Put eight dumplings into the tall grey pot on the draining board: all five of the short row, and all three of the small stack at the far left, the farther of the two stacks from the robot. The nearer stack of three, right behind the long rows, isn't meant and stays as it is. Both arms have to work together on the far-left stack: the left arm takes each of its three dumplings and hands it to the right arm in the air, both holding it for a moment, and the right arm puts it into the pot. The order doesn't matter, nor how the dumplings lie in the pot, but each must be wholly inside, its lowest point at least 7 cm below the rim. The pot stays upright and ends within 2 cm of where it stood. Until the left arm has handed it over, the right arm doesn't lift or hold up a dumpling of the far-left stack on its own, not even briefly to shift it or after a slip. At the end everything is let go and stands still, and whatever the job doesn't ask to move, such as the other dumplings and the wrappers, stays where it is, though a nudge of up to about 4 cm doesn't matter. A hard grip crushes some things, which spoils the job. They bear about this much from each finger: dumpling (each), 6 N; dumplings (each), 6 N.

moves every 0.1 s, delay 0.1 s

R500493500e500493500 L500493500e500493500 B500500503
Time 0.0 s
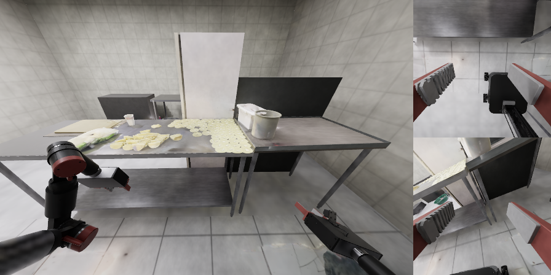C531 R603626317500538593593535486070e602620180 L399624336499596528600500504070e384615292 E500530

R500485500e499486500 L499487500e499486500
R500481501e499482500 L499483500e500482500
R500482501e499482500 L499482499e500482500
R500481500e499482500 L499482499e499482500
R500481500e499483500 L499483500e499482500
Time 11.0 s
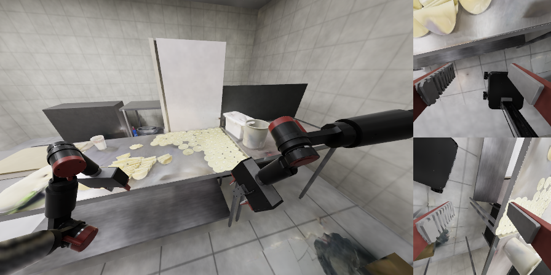C530 R530606322480591537458458580070e612515300 L400622339499596528600500503070e384614295 E500530

B512514489
B512514489
B512513488
B513513488
B513514488
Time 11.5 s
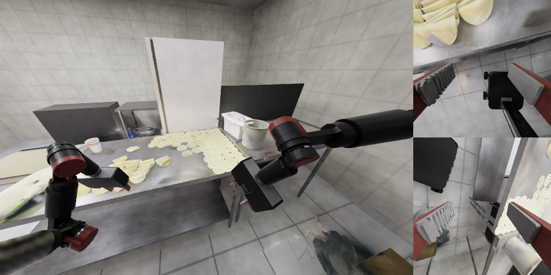C530 R530604321480591537458458580070e612513299 L400619338499596528600500503070e384612294 E500530

B513514489
B513514489
B513514489
B513514488
B513514488
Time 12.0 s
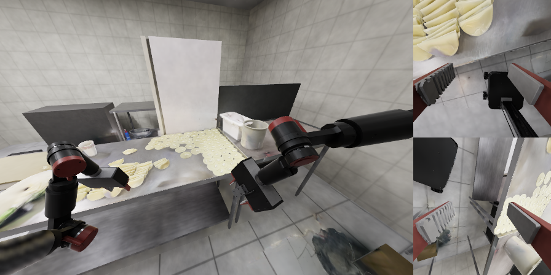C530 R527609325480591537459458581070e609518302 L397624344500596528600500502070e381617301 E500530

B513514488
B513514488
B513514488
B513514489
B512514489
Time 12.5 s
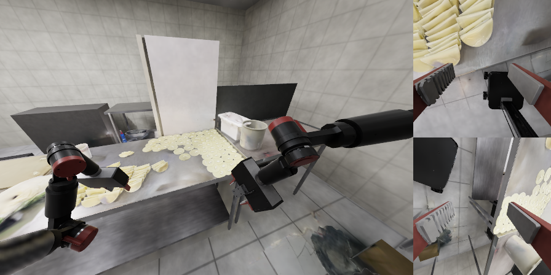C531 R527608323480591537459458581070e608518300 L396624341500596528600500502070e380616297 E500530

B512514489
B512514488
B513514488
B513514488
B513514488
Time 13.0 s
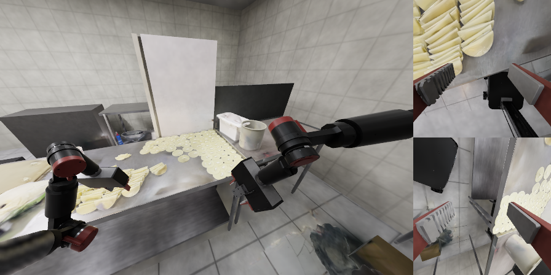C530 R529606323480591537458458580070e611515301 L399622340500596528600500503070e383614296 E500530

B513514489
B513514489
B513514488
B513514488
B512514488
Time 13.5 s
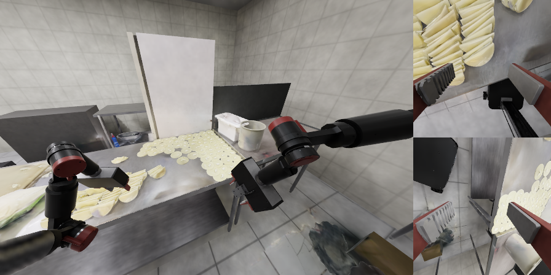C530 R531605321480591537458458581070e613514299 L401621339500596528600500502070e384613295 E500530

B512514489
B512514489
B513514489
B513514488
B513514488
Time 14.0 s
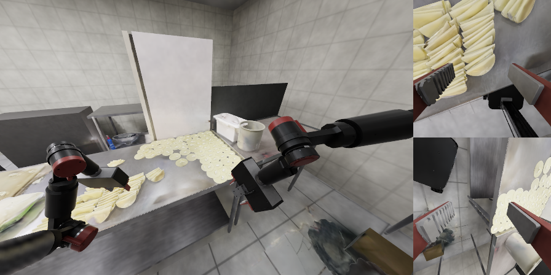C530 R529607323480591537457458580070e611516301 L398623340499596528600500503070e383615296 E500530

B513514488
B513514488
B513514489
B512514489
B512514488
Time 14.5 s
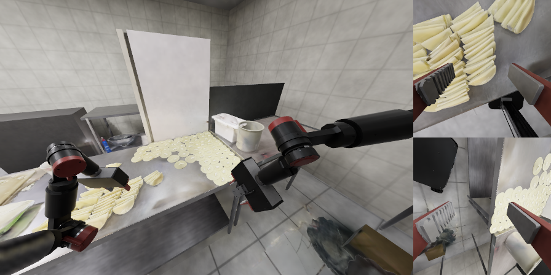C530 R533607320480591537458458580070e615517298 L402623338500596528600500503070e386615294 E500530

B512514488
B513514488
B513514488
B513514489
B513514489
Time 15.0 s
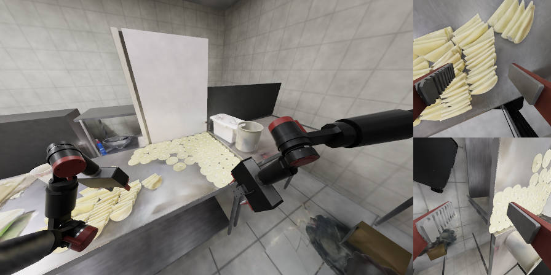C531 R529608320480591537458458580070e611517297 L399623337500596528600500503070e383616293 E500530

B512514489
B512514488
B512514488
B513514488
B513514488
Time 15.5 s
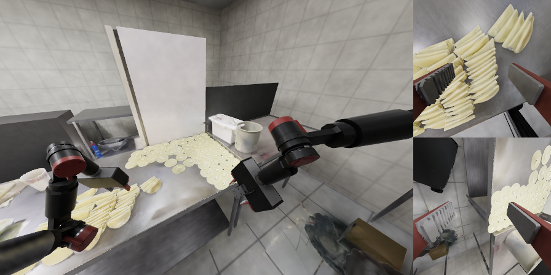C530 R530602326480591537457458580070e612511304 L399618342499596528600500504070e384610298 E500530

B513514488
B513514489
B512514489
B512514488
B512514489
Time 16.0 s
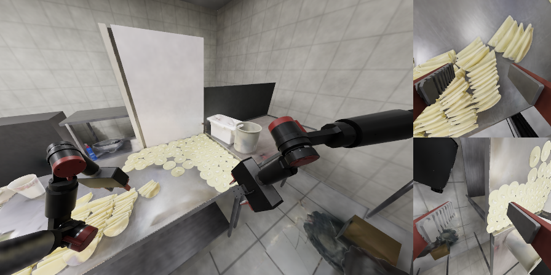C530 R530605322480591537458458580070e612514300 L399621339499596528600500503070e384613295 E500530

B512514488
B513514488
B509510492
B506507495
hold
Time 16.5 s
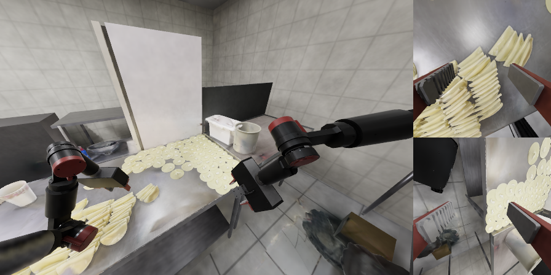C531 R531610323480591537458458580070e613519301 L401625340500596528600500503070e385618296 E500530

hold
hold
hold
R498492508497500506478 L490496503502505501482
R497486516493501513478 L480493507504509501483
R497477527488503522487 L461491513508517502490
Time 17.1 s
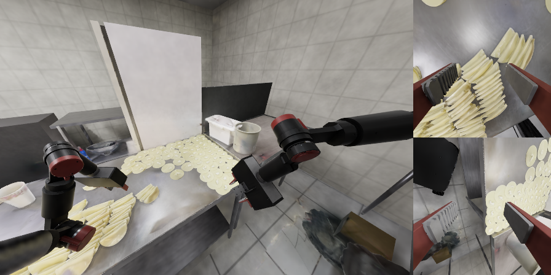C531 R531608324474591534460458582057e618523301 L398625341500595530600501498059e381617294 E500530

R496469536484503528500 L445490517512525503500e437491462
R496466540483504531500 L436495519513527504500e440494450
R496466539482504531500 L433501520513528504500
R497467540482503531500 L434510519513528504500
R496467538483503531500 L438516518513527504500
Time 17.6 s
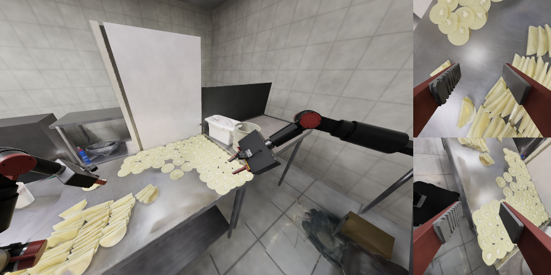C531 R527591343431571511483469593049e639546301 L369623351514587548586513451054e357615276 E500530

R496467539482503531500 L447519515511522502500
R496467539482502531500 L457519512508518501500
R489471534482502531500 L471514508505512501500
R484475530483502531500 L483509506503507501500
R474485520490501517500 L492503503502504501500
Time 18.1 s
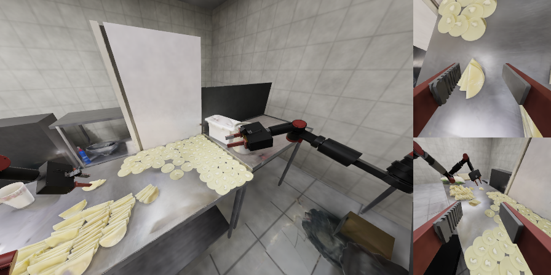C531 R522572365401517500499498600049e634570307 L345632358529580553562527426054e350613266 E500530

R466494513497500504500 L498500501
R472496505e476504510
R481500501e485507505
R491502500
R497500500
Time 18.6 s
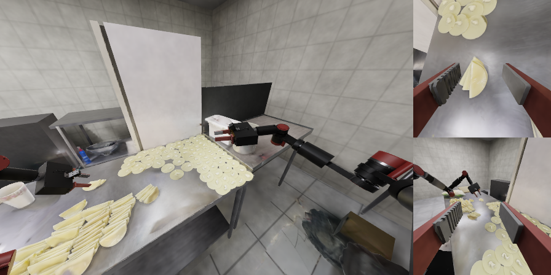C531 R510570367401513498498500600049e623576312 L345633358529579553562527426054e349612266 E500530

hold
hold
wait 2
L496507502502502501500
L493515504503504502500
L491521506503506502500
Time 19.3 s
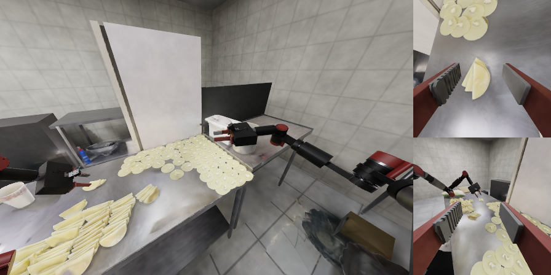C531 R510570368401513499499500600049e623576312 L344633359530578555559530425054e349612266 E500530

L489525507504507503500
L492520505503504502500
L497515501
L500510500
L501509499
